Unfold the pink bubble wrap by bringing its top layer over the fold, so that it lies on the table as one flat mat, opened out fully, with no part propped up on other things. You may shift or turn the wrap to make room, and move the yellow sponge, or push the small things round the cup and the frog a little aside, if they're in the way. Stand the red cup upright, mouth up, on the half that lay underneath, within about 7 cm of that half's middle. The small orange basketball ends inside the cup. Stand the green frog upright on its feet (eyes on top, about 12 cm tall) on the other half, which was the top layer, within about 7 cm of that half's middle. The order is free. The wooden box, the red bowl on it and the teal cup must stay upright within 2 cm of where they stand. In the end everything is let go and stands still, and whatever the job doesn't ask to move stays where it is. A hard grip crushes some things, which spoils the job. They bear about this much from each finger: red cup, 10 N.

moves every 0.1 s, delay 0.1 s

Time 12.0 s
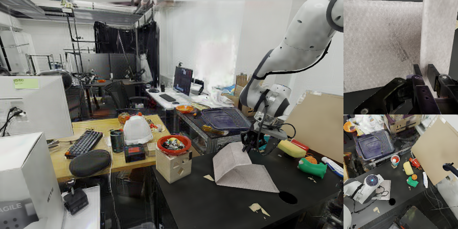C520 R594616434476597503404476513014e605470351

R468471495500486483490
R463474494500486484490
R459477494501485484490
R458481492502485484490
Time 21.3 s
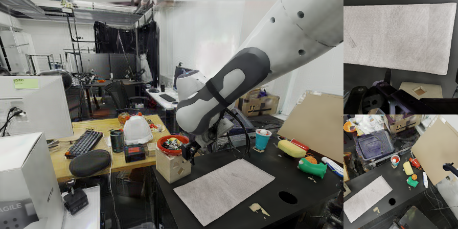C520 R532600391522597514418526449086e581475303

R531508534502522501500e498506522
R544512546503531502500e498509531
R556515556504539502500e499512538
R568518561505546502500e501514545
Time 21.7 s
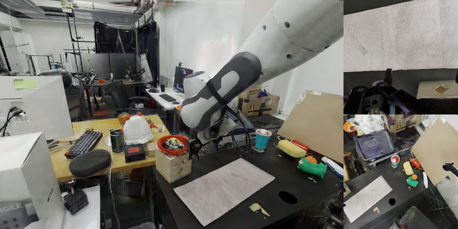C520 R544603403524597511407526472086e581477309

R578521564506552502500e503516550
R587523565507557502500e506518555
R596524564507560501500e510520558
R605525560508563500500e515521560
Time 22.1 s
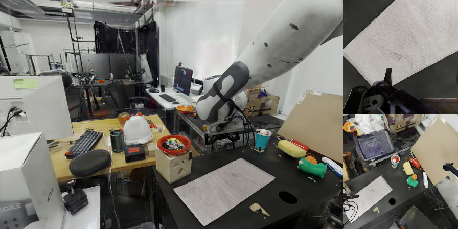C520 R570609423526597504407524526086e583482325

R612526555508566500500e519522561
R617526547509568499500e524523561
R620526539509568498500e529523559
R622526530509568498500e533523557
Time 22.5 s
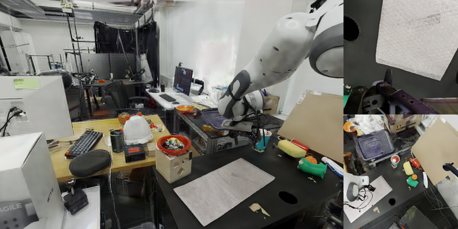C520 R608616440526596495444519581086e589488343

R621526521509567497500e536523554
R618525513508566497500e539522550
R613523505508563496500e541521546
R605521498507559496500e541520541
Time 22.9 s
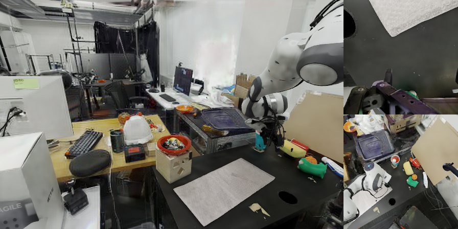C520 R647624445523597487507511599086e600494358

R595519493506555496500e540518535
R584517489505549496500e537516529
R571515488505543496500e533514524
R558513488504537496500e528512519
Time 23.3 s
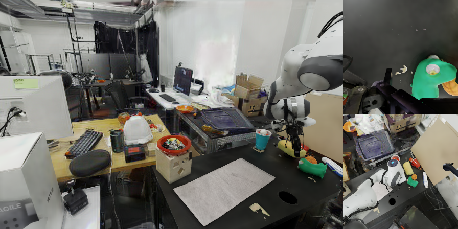C520 R679630441519597482559503580086e613500369

R542510490503529497500e522509513
R526506493502520498500e514506508
R511503497501512499500e507503504
R501501499500507500500
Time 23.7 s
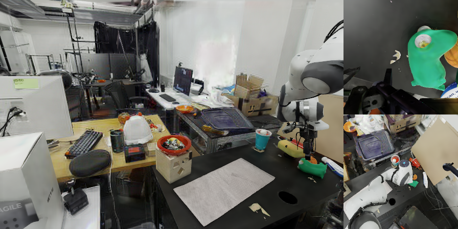C520 R689632439518597481573500569086e617502373

R497500500500505500500
R498500499500504500500
R499500498500503500500
R500500498500503500500
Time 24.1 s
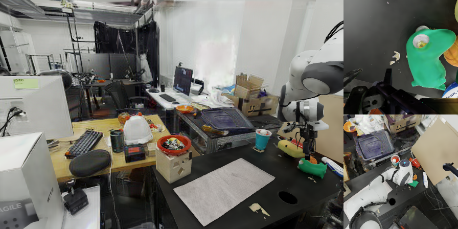C520 R688632440517597481574500567086e618502373

R500500498
hold
hold
hold
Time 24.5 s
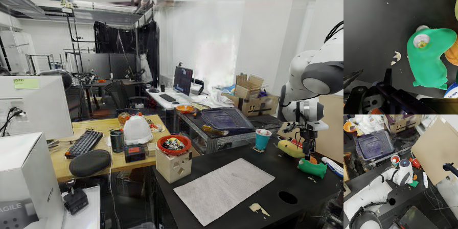C520 R688632439517597480576500566086e618502373

hold
R503508497
R505517495500501500500
R507525493
R507532493500502500500
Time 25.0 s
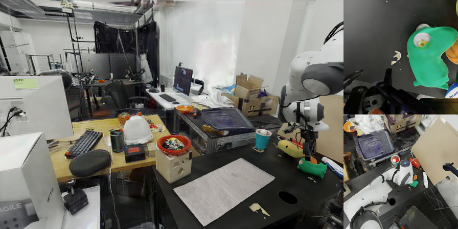C520 R689634438517596479576500564086e618504373

R506532497
R506529501
R504524505
R503520506
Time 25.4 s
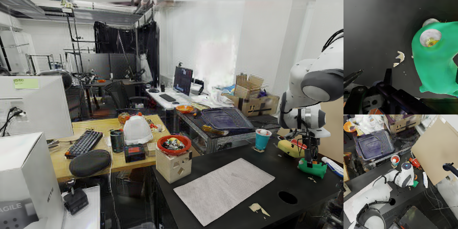C520 R691642434516596477578502563086e620508374

R501514508503499500500
R500510508503499500500
R503505511503499500500
R505503513503499500500
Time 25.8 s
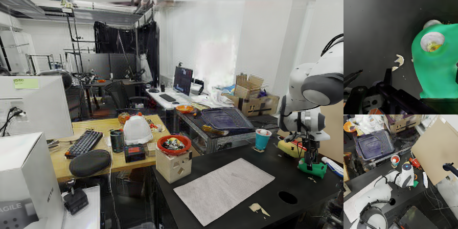C520 R691644435516596477578502563086e621511375

R507501514
R509501515
R508501512
R508501511e512498505
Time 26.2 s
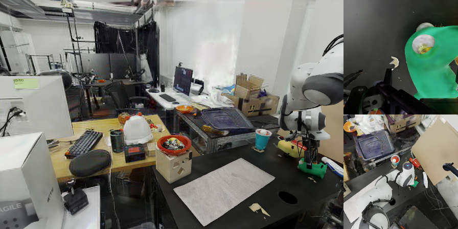C520 R693644437515597479578501563086e623511375

R508501510e512498505
R507501509
R507500510
R506500510
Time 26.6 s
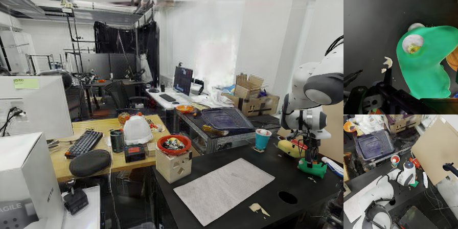C520 R695643439515597480578501563086e625511376

R505500509
R504501507
R503502505
R501502503
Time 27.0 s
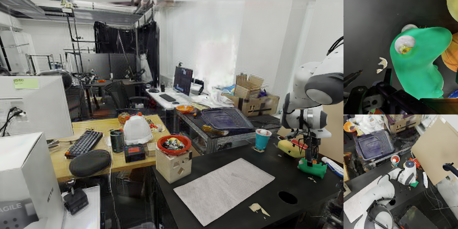C520 R696643441515597480578501563086e626511377

R501503502
R500503502
R501503502
R500502502
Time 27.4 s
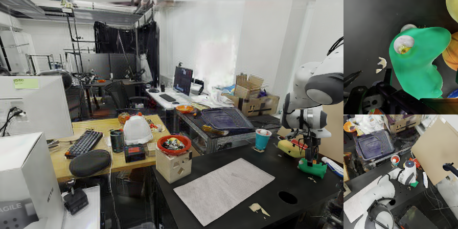C520 R696643441516597479577501563086e627511377

R501501503
R501501502
R500501502
hold
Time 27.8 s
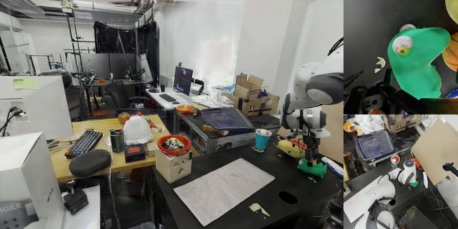C520 R697643441517596479577500564086e627511377

R498501500
R497501500
R497501500
R494499496
R491497493
R487497488
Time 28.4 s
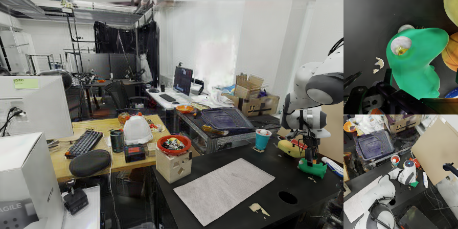C520 R697643442517597480577500564086e627511377

R484498484
R486502483
R488506485
R493508488
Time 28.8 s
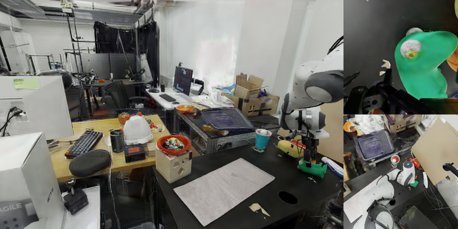C520 R693644439516597480577501564086e626510377

R497510491
R503509493
R506509495
R507509498
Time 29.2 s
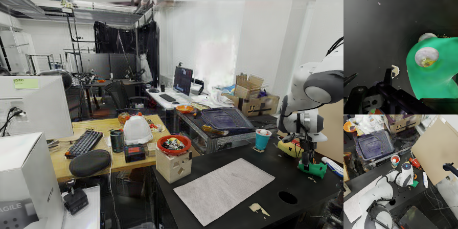C520 R691648438516597479576502565086e625511376

R506510501
R505511503
R505512504e507511502
R505510504e507508502
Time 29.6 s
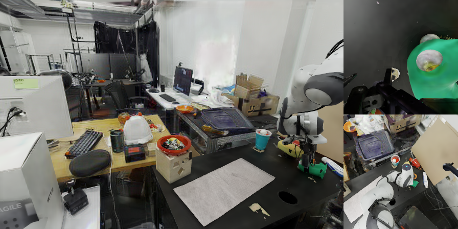C520 R691651438515597480577501564086e626512377

R506506502
R507502501
R506500500
R506500499499500498460
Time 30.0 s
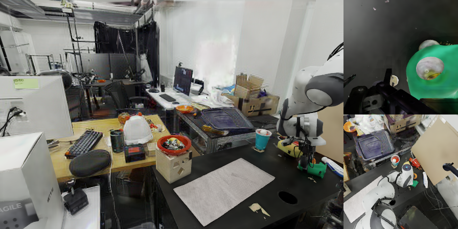C520 R691652439514597481577501564084e628513377

R506500498499500498460
R506500498499500498460
R506500498499500498460
R505500498499500498460e503499501
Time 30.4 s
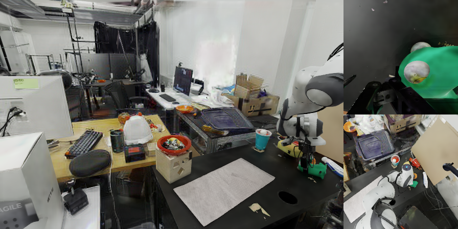C520 R691652439515597481577501564058e628513377

R505500497499500498460e503498501
R504500498500500499460
R502501499500500500460
R500482500
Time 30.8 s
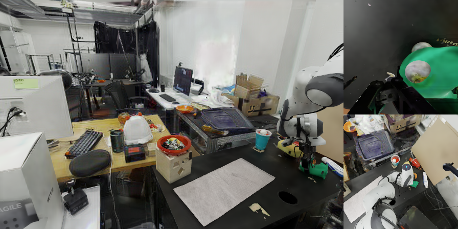C520 R693652438517596479577500564058e628513378

R498464500
R497442500
R494424498
R490435494500501503490
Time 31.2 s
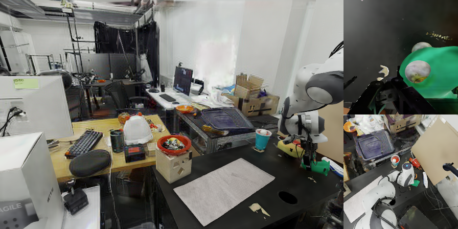C520 R696641442520596481577496564058e628508377

R485453489499501504490
R484473485498501505490
R488486484497500504490
R490491486497499503490
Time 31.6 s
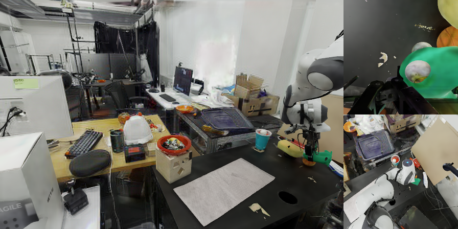C520 R695634441518597481578497562058e626501376

R490491488497499503490
R490490492498498503490
R492490496
R496491499
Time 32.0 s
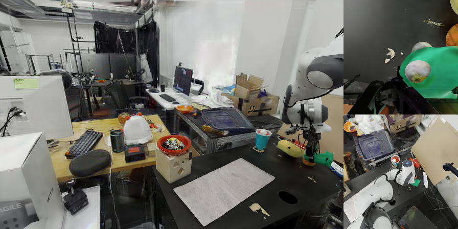C520 R692633438517596480577500563058e625499376

R500495500
R502499500
R503502501
R502503501
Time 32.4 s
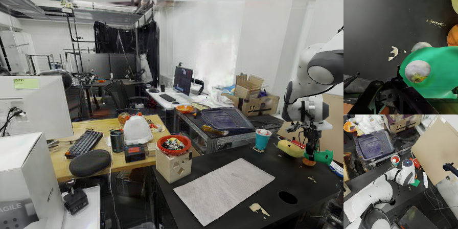C520 R692631438516597480577501564058e624497375

R502503502
R502503502
R501503502
R501503502
R502503502
R501503502
R490488499501499502490
R479472497502497505490
R468458494503496508490
R460446490504496511490
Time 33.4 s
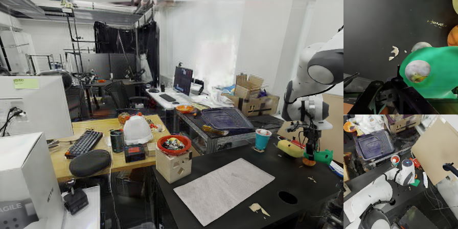C520 R690629439515597481575501566058e623493374

R449442484504496514490
R442443478504496516490
R439454475504496517490
R440465474505496516490
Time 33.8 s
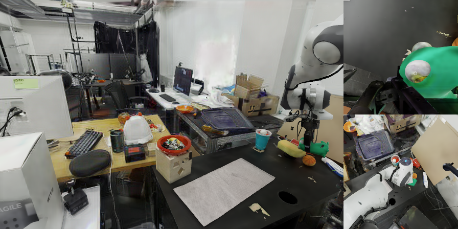C520 R675613437504599485570508571058e621478367

R444474475505496515490
R445484476505497515490
R445490478505497515490
R447493481505497514490
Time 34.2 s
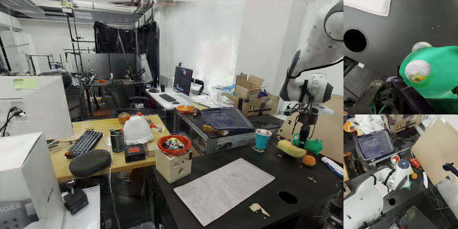C520 R662609432494599486565515574058e620469362

R447494483506497514490
R447494484507497513490
R449494485507497512490
R449494485507497512490
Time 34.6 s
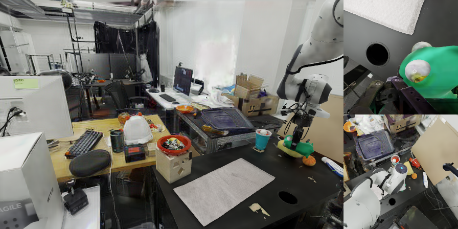C520 R648610428482598488559521578058e620464359

R449494484507497513490
R451495485507498512490
R452496485507498512490
R452497485507497512490
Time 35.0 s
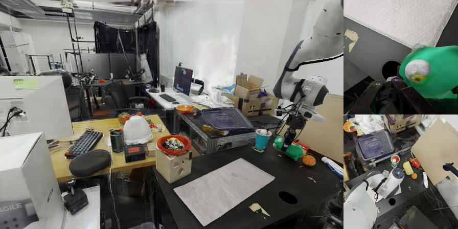C520 R633610424471595490552524582058e621461356

R454497485506497512490
R455499485506497513490
R455500485506498513490
R457500486506498513490
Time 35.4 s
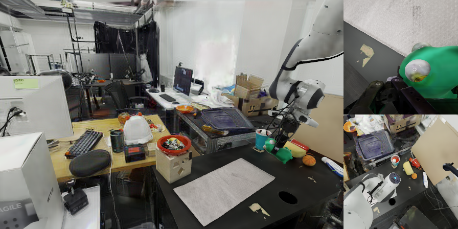C520 R618611420460591492544527586058e620460355

R457501485506498514490
R456502485505497514490
R457502485505497515490
R456504485505497515490
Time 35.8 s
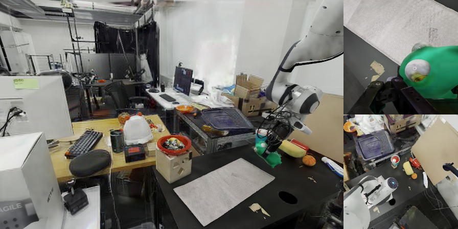C520 R605613416449586493535528590058e620460356

R456507486505497515490
R459510486504497514490
R459513486504497514490
R458516488504497515490
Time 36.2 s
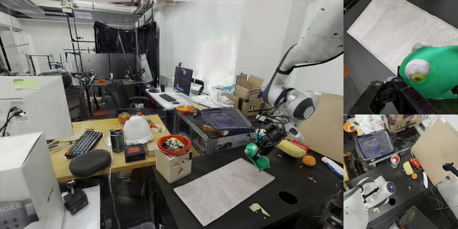C520 R591614412438578493525528593058e620462357

R458516491504497514490
R457518492504497514490
R456519493504497514490
R457519493504497514490
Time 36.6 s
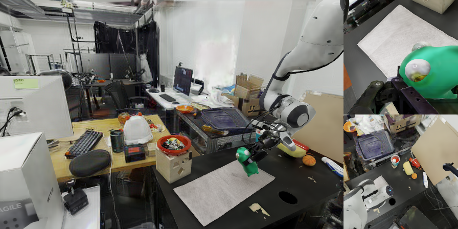C520 R576617407426567491513527595058e618467360

R457520493504497514490
R457520493504497514490
R458520493503498513490
R458520493503498513490
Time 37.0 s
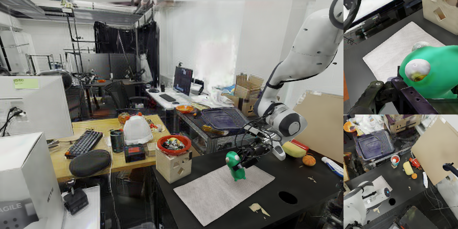C520 R564620404419558489505525597058e616473362

R458520493503498513490
R458523493503498513490
R459525493503498512490
R462530494502499510490e486543508
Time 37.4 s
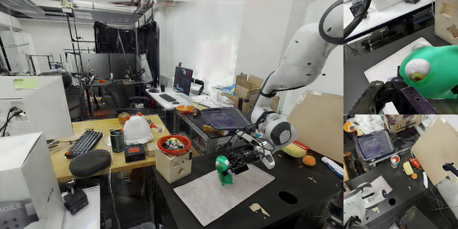C520 R552624401413548486496521598058e614482365

R467532496501500508490
R474530497501501505490
R480529498500502503490
R483526498
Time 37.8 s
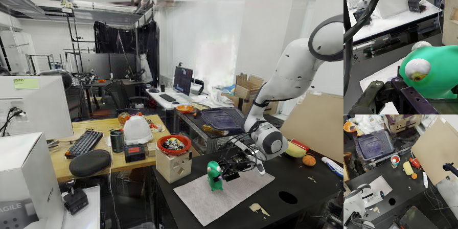C520 R543630399410542484492519598058e612490367

R486524498
R488522498
R490520498
R493518498
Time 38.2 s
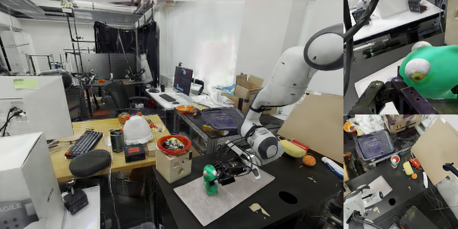C520 R540634399410540484491519598058e610495367

R495518498500503499490
R497518498500503499490
R498519498500503499490
R499519498499503498490
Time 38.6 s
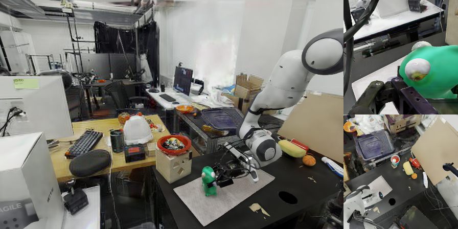C520 R539636399410540485491518598058e610498367

R499516498499503498490
R499513498499503498490
R499512498499503498490
R499511498499503498490
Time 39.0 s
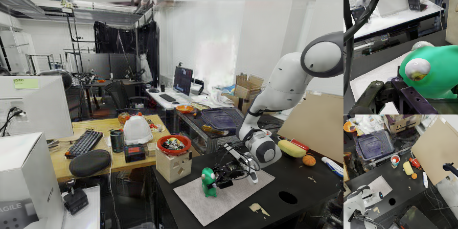C520 R539637399410540484491518598058e609499367

R499511498499503498490
R499511498499502498490
R500511497
R501511497
